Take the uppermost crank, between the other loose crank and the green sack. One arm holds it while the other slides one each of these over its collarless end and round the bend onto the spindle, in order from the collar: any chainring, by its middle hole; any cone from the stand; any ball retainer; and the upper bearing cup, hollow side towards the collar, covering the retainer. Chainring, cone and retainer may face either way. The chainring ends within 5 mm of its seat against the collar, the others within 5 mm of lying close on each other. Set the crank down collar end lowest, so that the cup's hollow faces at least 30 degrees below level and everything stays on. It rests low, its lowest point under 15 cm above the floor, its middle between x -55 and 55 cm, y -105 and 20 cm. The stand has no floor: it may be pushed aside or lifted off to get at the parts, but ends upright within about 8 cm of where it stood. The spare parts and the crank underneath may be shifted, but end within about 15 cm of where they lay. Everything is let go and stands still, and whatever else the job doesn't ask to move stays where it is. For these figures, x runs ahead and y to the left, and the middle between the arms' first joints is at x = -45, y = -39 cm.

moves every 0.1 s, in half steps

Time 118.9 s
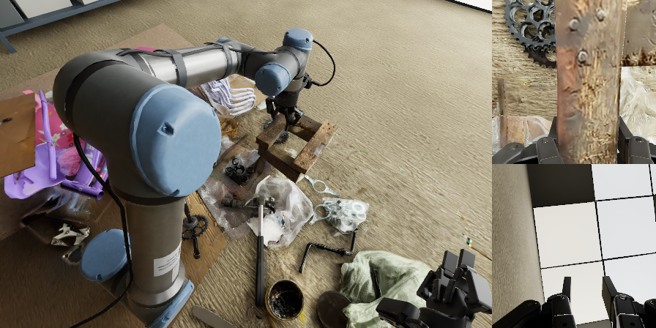C555 R599609279552486584501401484031 L525651399499600499581500441049

L378490480
L377490479
L378490480
L377492479
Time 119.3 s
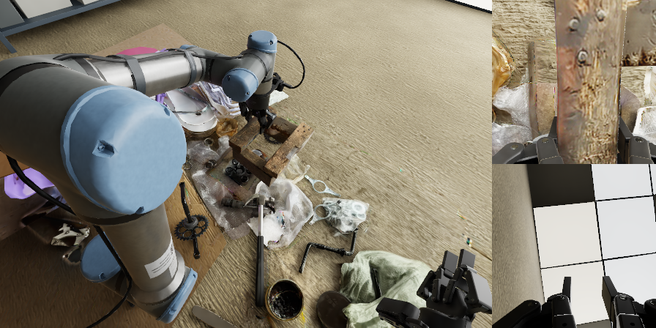C555 R599609279552486584501401484031 L502650395499600499581500441049

L389498481
L402506483
L428522489
L448532493
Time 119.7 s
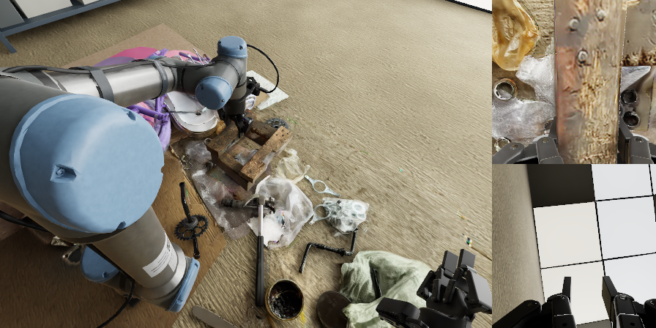C555 R599609279552486584501401484031 L485653392500600500581500441049

L476548497
L490556501
L499562501
L500560500
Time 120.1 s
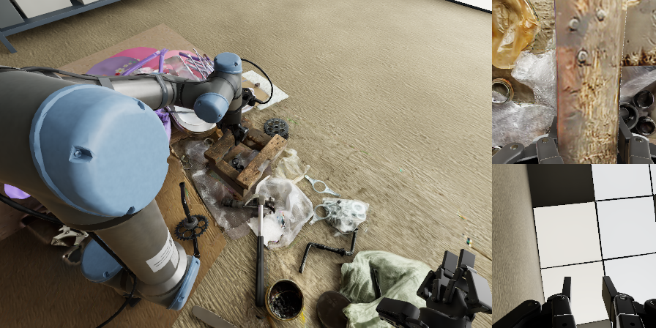C555 R599609279552486584501401484031 L483664391500600500581500441049

L501550501
L501544501
L501530501
L501522501
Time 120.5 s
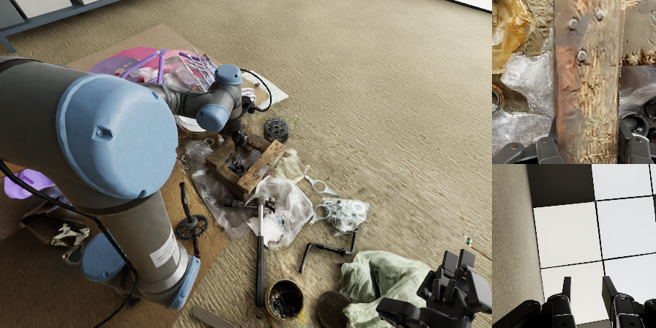C555 R599609279552486584501401484031 L483672392500600500581500441049

L500512500
L501510499
L500504497
L500504497
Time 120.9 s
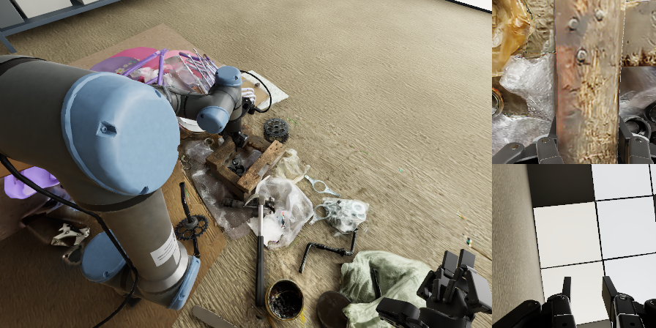C555 R599609279552486584501401484031 L483673392500600501581500441049

L499502496497500500522
L499502496497500500522
L499502496497500500522
L500500500500500500519
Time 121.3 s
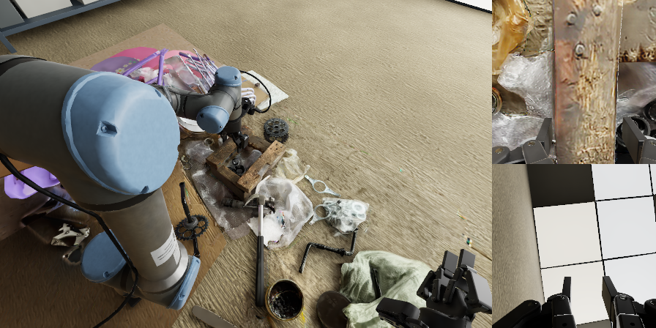C555 R599609279552486584501401484031 L483673391500600500581500441069

L500500500500500500506
hold
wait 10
L500492500
L500482500
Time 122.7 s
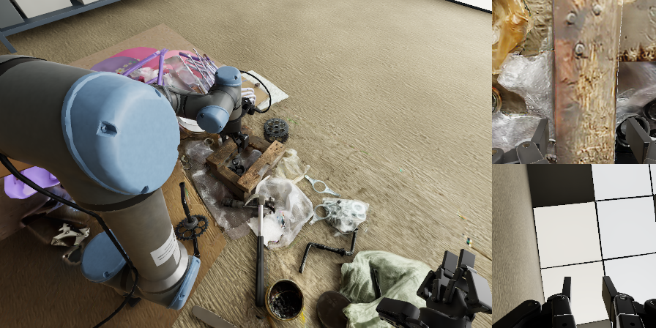C555 R599609279552486584501401484031 L483672391500600499581499441072

L500460500
L500444500
L492420494
L487406488
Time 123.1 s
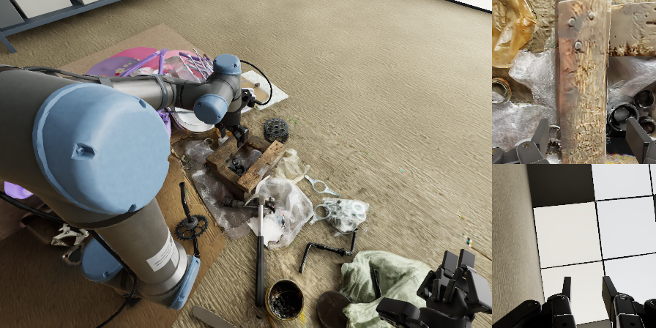C555 R599609279552486584501401484031 L482662391500600499581499441072

L474390477
L469386471
L462384464
L460386461
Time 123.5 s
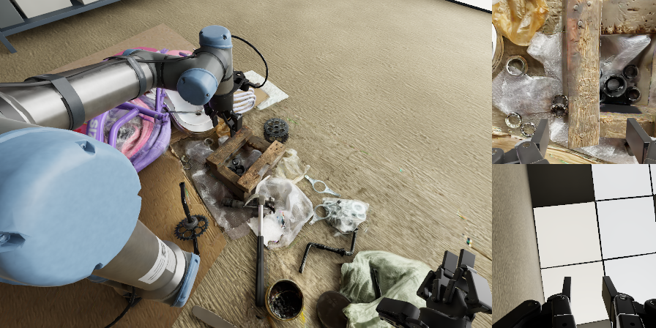C555 R599609279552486584501401484031 L477641385500600499581499441072

L462402464
L468416470
L479444479
L485460486
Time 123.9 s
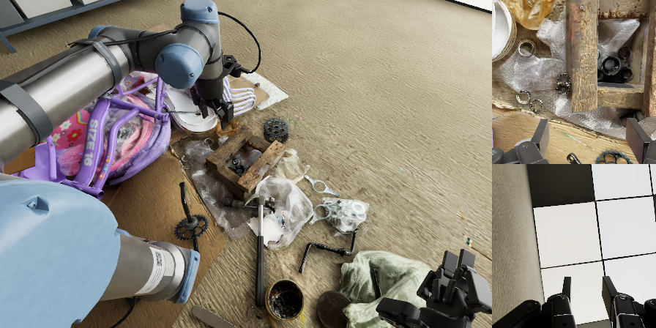C555 R599609279552486584501401484031 L471627380500600499581499441072

L493482493
L496490498
hold
hold
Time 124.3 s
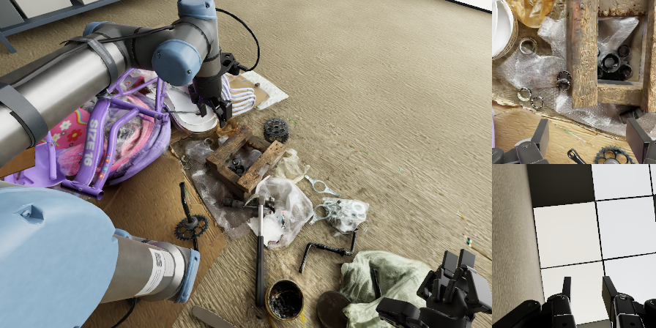C555 R599609279552486584501401484031 L471626379500600499581499441072

hold
hold
hold
hold
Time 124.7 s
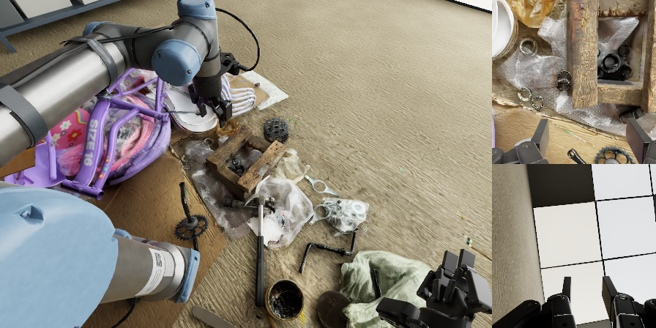C555 R599609279552486584501401484031 L471625379500600500581500441072

hold
hold
hold
hold
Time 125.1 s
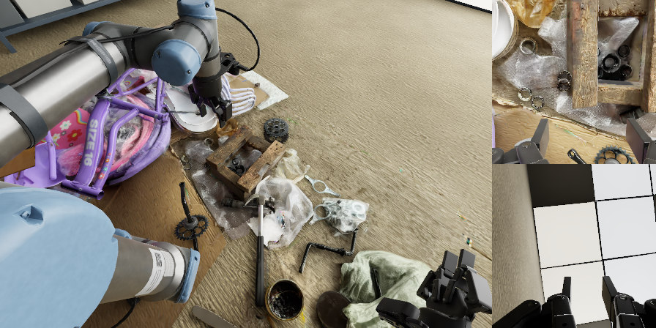C555 R599609279552486584501401484031 L471625379500600500581500441072

hold
hold
hold
hold
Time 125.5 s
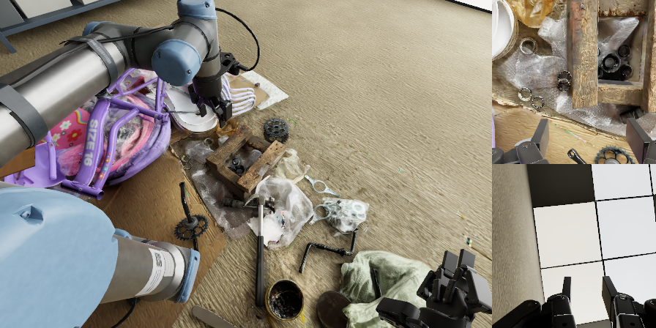C555 R599609279552486584501401484031 L471625379500600500581500441072

done
